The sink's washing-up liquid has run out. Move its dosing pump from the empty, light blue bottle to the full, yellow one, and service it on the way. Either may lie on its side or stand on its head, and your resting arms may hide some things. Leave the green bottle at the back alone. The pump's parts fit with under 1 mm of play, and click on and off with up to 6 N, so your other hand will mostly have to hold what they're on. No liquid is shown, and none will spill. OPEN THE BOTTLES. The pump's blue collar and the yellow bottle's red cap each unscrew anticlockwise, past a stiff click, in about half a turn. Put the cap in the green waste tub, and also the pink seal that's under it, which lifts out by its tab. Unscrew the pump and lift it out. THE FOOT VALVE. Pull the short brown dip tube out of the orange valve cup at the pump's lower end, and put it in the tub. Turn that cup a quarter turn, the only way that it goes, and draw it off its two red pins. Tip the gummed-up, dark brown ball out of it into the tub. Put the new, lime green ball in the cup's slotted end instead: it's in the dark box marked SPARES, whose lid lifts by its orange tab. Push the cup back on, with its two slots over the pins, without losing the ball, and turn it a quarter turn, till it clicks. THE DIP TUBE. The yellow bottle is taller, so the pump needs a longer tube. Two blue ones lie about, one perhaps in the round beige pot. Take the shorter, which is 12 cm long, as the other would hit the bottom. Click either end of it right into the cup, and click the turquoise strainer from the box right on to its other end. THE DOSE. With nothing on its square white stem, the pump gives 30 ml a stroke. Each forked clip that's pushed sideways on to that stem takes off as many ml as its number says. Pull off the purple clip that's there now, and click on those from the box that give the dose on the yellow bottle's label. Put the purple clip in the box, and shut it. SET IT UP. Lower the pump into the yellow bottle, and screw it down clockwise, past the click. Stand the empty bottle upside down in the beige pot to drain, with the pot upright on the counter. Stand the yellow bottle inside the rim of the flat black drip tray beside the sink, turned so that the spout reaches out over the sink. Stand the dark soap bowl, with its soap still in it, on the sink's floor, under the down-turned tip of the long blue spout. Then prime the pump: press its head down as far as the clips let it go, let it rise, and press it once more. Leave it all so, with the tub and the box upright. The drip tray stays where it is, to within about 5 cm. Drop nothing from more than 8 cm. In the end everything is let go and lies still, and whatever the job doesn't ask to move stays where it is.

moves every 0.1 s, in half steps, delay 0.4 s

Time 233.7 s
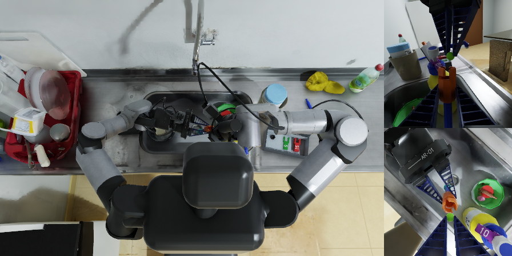C570 R522736333469590530570500572013e605665309 L519746337597502478478516404028e415705311

R497504503
R497504503
R497504503
R497504503
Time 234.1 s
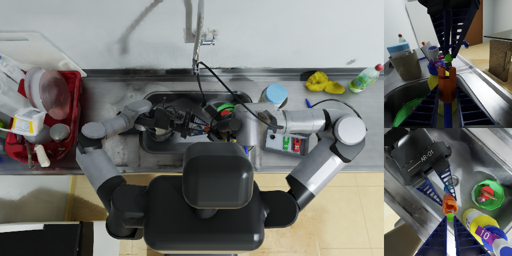C570 R521736334469590530570500572013e604666310 L519746337597502478478516404028e415705311

R499504503
R500502504
R497504503
R497504503
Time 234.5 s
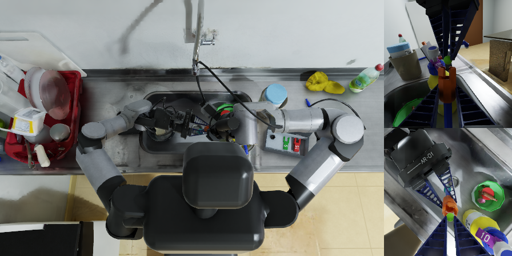C570 R520737335469590530570500572013e603666310 L519746337597502478478516404028e415705311

R499504503
R500504504
hold
hold
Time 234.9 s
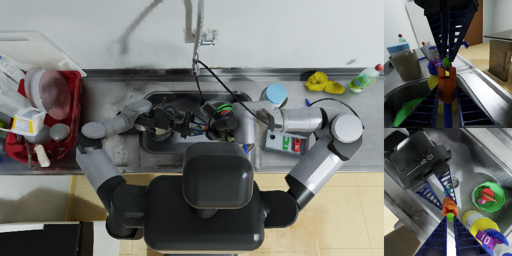C570 R519737335469590530570500572013e602666311 L519746337597502478478516404028e415705311

hold
hold
hold
hold
